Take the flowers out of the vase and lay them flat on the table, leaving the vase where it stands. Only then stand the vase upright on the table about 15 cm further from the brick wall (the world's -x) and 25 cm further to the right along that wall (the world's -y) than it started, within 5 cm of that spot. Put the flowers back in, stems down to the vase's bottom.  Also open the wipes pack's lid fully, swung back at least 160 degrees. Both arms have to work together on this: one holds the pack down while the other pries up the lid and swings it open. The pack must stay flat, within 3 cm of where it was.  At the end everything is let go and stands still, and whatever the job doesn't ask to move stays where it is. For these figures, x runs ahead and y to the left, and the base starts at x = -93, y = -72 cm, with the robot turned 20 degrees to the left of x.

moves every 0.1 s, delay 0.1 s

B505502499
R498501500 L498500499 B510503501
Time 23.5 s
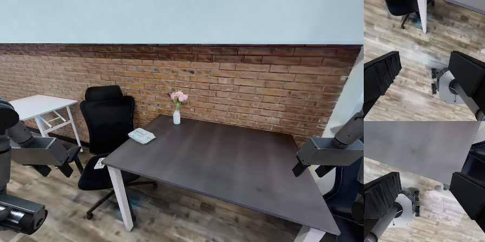C526 R615607356501596530600500496072e624601314 L390607357499596528600502496072e380601318 E500526

R498501500 L498500499 B514505502
L498500499 B517506503
B518506503
B518506503
B518506503
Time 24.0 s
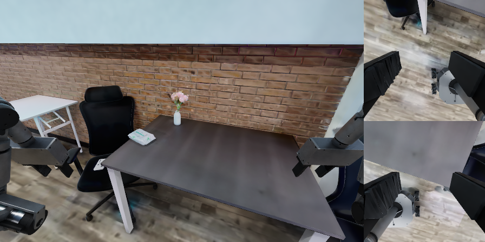C526 R610610360500596530600500498072e619604317 L385610358499596528600502498072e375604318 E500526

B517507503
B517507503
B517507503
B518507503
B518507503
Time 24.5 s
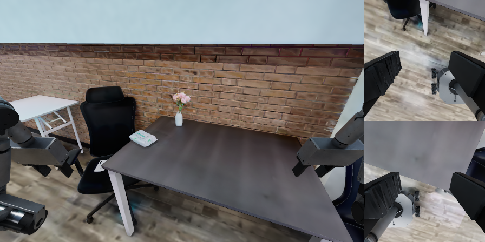C525 R616608357501596530600500497072e625602314 L390608357499596528600502497072e380602318 E500526

B518507503
B518507504
B518506504
B517506504
B517506503
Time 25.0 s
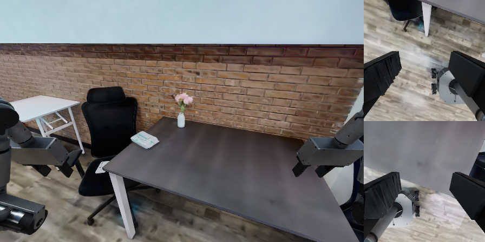C526 R611605358501596530600500497072e620599315 L386604358499596528600502497072e376598318 E500526

B517507503
B518507503
B518507503
B518507503
B518507503
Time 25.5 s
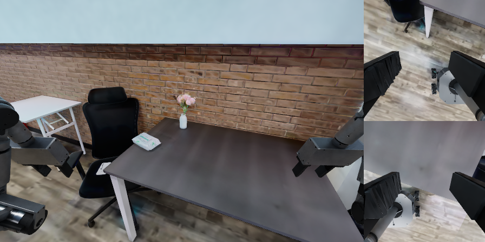C526 R614604360501596530600500497072e623598316 L389603359499596528600502497072e379597320 E500526

B518506503
B518506503
B518506503
B517507504
B517507504
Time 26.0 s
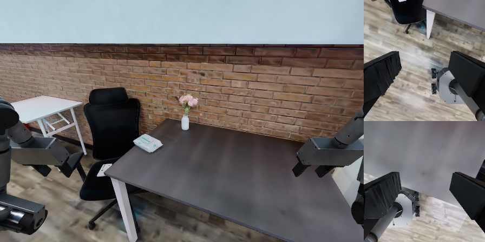C526 R613605359501596530600500497072e622599316 L388605358499596528600502497072e378599318 E500526

B517507504
B518507503
B518507503
B518506503
B518506503
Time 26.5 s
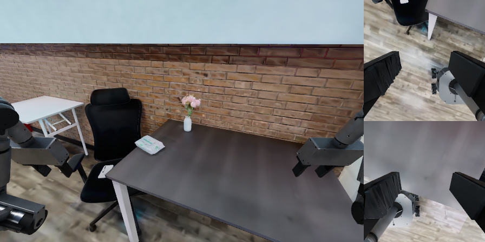C526 R611609360500596530600500498072e621602317 L386608358499596528600502498072e376602318 E500526

B517506504
B517507503
B517507503
B518507503
B518507503
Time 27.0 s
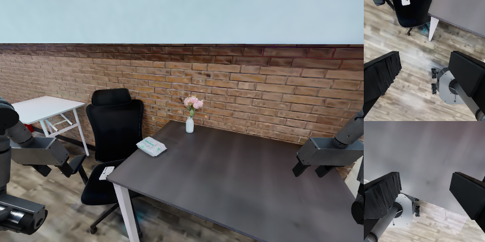C526 R613606363501596530600500497072e622600320 L388606362499596528600502497072e378600322 E500526

B518507504
B518507504
B518506503
B518506503
B518506503
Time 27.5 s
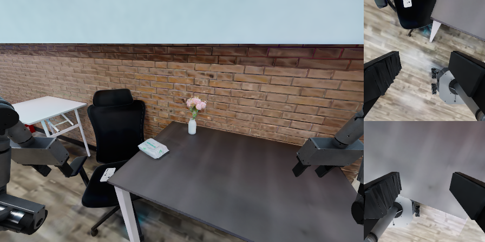C526 R612603364500596530600500498072e622597321 L387603361499596528600502498072e378597322 E500526

B517507503
B517507503
B517507503
B518507504
B518506504
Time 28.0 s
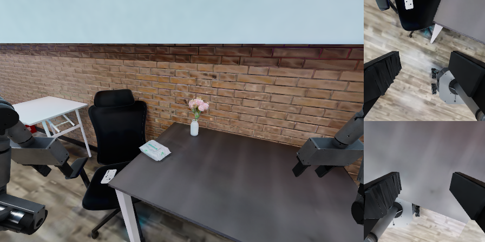C526 R616608359500596530600500498072e626602316 L391607357499596528600502498072e381601317 E500526

B518506504
B518506503
B518507503
B518507503
B518507503
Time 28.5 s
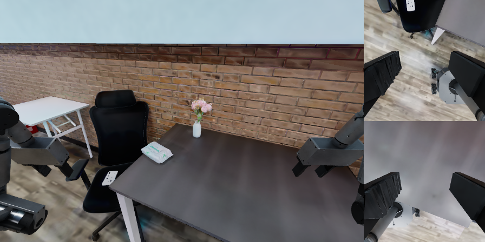C526 R613604359501596530600500497072e622598316 L387604358499596528600502497072e378598318 E500526

B518507503
B517507503
B517507503
B517506504
B518506504
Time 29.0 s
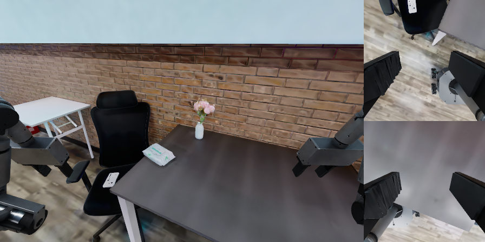C526 R616604358501596530600500496072e625598315 L390604359499596528600502496072e380598319 E500526

B518506503
B518507503
B518507503
B518507503
B518507504
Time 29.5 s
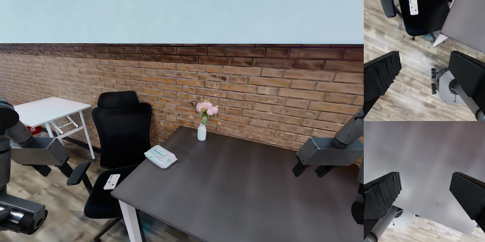C526 R618611360501596530600500497072e627605317 L392611358499596528600502497072e383605319 E500526

B518506504
B517506503
B517506503
B517507503
B518507504
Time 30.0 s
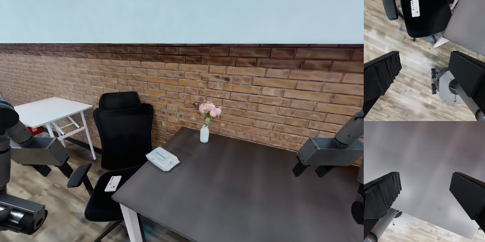C526 R609606359501596530600500497072e618600316 L383605358499596528600502497072e374599318 E500526

B518507504
B518507503
B518507503
B518506503
B518506503
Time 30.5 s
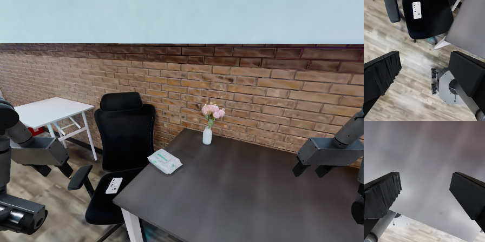C526 R615609361501596530600500497072e624603318 L390608360499596528600502497072e380602321 E500526

B518506504
B518507504
B518507503
B517507503
B517507503
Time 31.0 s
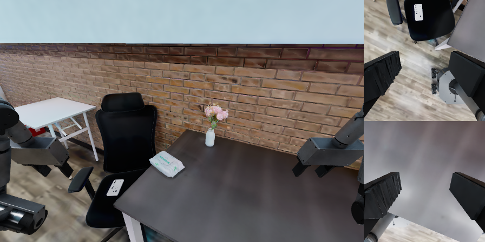C526 R614606358500596530600500498072e624599315 L388605354499596528600502498072e379599314 E500526

B517506503
B518506504
B518506504
B518507503
B518507503
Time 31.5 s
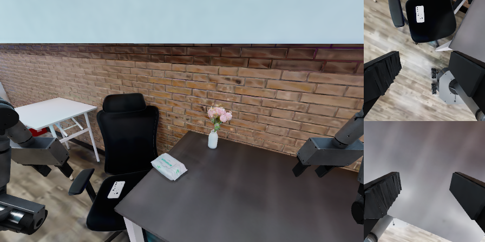C526 R616609358500596530600500497072e626603315 L391608357499596528600502498072e381602317 E500526

B518507503
B518507503
B518507503
B518506504
B518506504
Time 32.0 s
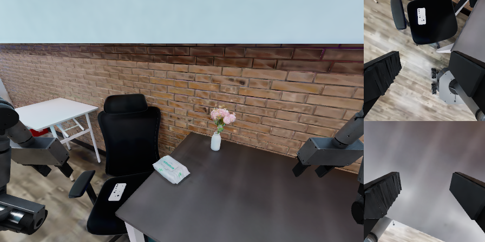C526 R613605360500596530600500497072e623599317 L388604358499596528600502498072e378599319 E500526

B517506503
B517507503
B517507503
B518507503
B518507504
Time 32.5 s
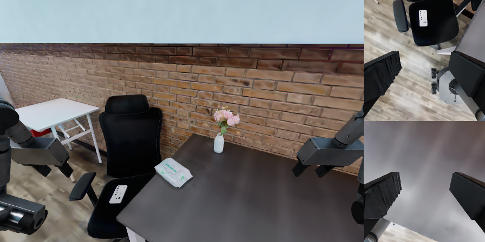C526 R613603355501596530600500497072e622597312 L387602354499596528600502497072e378596314 E500526

B518506504
B518506503
B518506503
B518507503
B518507503
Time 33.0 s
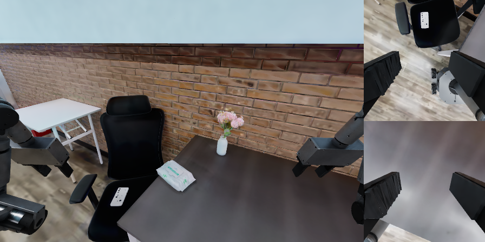C526 R614607360501596530600500497072e624601317 L389607359499596528600502497072e379601319 E500526

B518507503
B518507504
B518506504
B518506503
B517506503
